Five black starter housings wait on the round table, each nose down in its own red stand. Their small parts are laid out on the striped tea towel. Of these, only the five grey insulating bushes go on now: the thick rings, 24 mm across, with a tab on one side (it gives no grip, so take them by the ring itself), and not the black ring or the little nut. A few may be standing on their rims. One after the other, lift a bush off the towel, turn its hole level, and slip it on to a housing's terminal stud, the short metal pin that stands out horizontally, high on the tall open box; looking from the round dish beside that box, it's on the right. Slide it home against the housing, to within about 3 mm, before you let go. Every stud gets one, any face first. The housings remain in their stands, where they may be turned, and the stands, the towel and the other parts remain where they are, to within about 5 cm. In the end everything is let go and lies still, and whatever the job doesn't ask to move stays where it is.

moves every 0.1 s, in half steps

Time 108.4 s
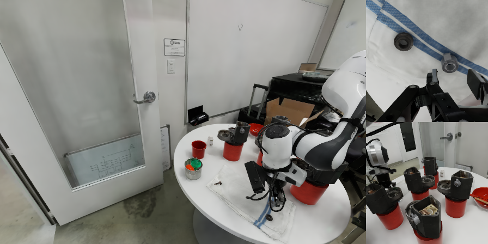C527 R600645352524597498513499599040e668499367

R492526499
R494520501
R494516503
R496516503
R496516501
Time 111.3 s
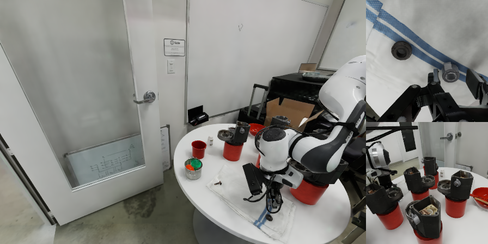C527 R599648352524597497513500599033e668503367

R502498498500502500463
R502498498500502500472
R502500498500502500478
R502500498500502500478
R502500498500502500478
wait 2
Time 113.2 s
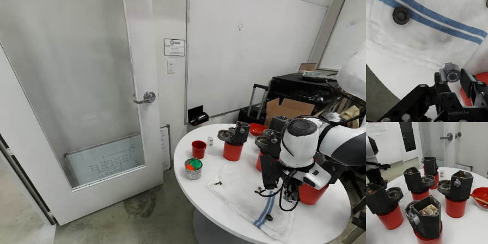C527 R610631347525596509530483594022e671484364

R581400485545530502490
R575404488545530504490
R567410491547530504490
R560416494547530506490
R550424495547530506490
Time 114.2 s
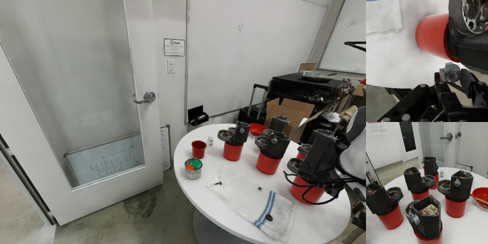C527 R633606342537581546564442551022e668456347

R504458499543532506490
R500462502541532507490
R496468503541532507490
R493474505541534507490
R487480508539534505490
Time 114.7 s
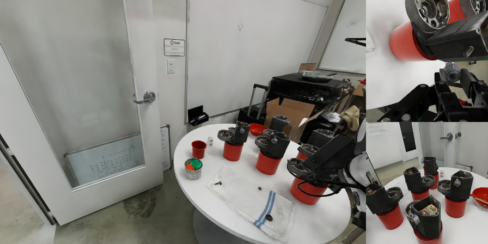C527 R637599342546567558573434518022e661454342

R485486508539536505490
R485494510537536505490
R487500508537538505490
R489508506535536505490
R491512505531534504490
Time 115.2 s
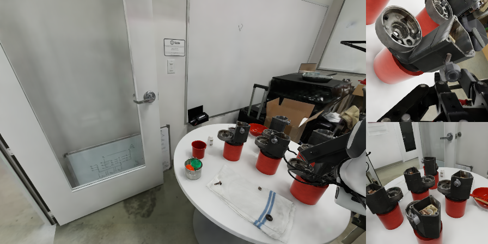C527 R638594345557553563576436485022e654456339

R490516503525530503490
R490518501518524502490
R488518500510516501490
R488518498504510499490
R487518496502508500490
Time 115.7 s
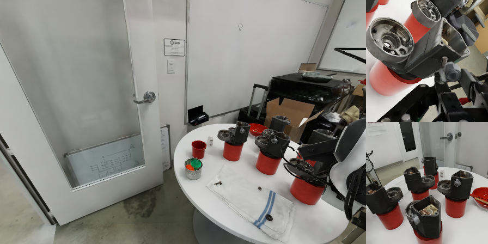C527 R638594346563547562574440471022e650460339

R487516496
R485516494
R487514494
R491512495
R496508499
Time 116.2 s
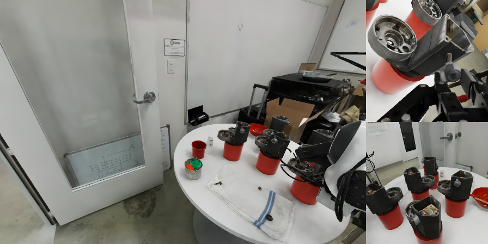C527 R637596345564547561574440469022e648463340

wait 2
R500496502
R500494502
R500494502
R500494502
R500496502
R500496502
R500496502
R500496502
R500496502
R500496500
hold
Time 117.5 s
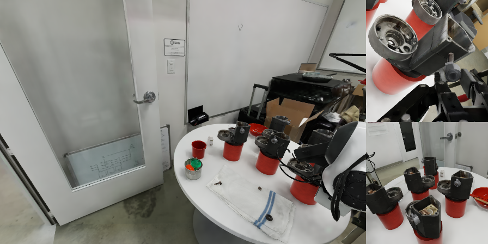C527 R636596346564547560573440468022e648463340

hold
hold
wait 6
R505502505496500501490
R508502511494500503490
R508504513494500503490
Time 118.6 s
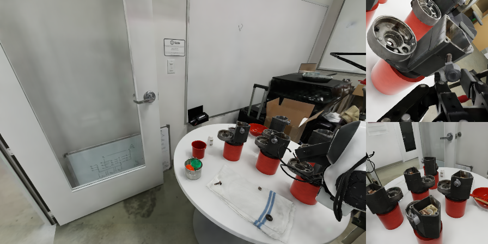C527 R637596346564547561573440468022e648463340

R508506515494500503490
R508508515494498503490
R504510512494498503490
R501512510495496505490
R497512508497496504490
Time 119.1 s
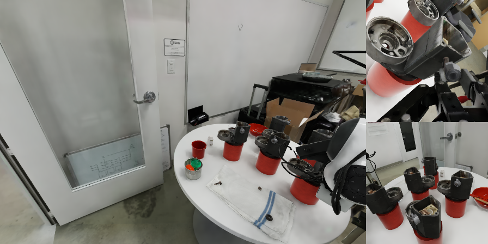C527 R639595347565547559573439468022e650462341

R495510509497496504490
R495510509497496504490
R493512509497496504490
R497510506
R499506506
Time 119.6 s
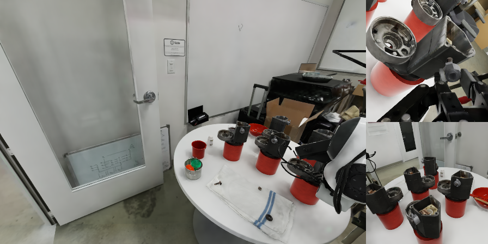C527 R638596348564549560574440470022e650461341

R501504504
hold
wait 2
R503502504
R505504507
R505508507
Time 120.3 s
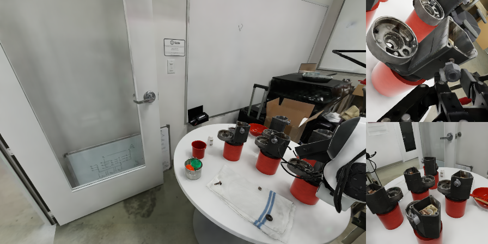C527 R638597348563549560575441471022e651461342

R507510509
R507512509
R507512509
R507512509501502496490
R507510507505502495490
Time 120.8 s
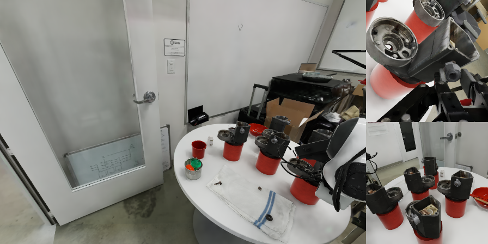C527 R639598350563549560575440470022e651462342

R507510507513502488490
R507510509522500483490
R508510511533500473490
R510508515542502468490
R515506518542504470490
